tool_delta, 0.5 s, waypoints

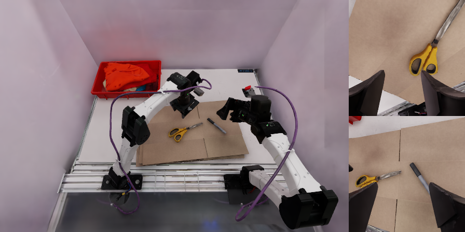R 237 668 411, -37 53 76, 90 41 15, 81. L 13 718 448, 10 98 17, 69 6 -72, 60. Camera 855, -2 86 51, 100 2 0

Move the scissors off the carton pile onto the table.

L481552516493480527499
